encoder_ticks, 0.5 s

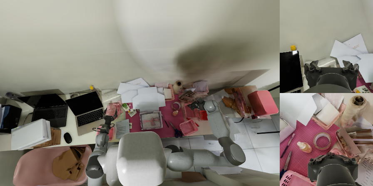R joints 68 -9 -115 88 34 -30 -54, 406 -520 133, 30 25 -92, 66 -75 0, 0. L joints 98 -74 -34 -129 -12 16 3, 413 209 212, 95 -17 -25, -17 -98 1, 89. Camera 69 -42 1364, 38 -2 -92, -8 -100 -1
2823,1946,737,3047,2433,1710,1436,0,3168,1211,1658,575,1908,2235,2079,89

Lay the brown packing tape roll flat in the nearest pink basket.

2804,2017,685,3017,2433,1835,1420,32,3168,1211,1658,575,1908,2235,2079,89
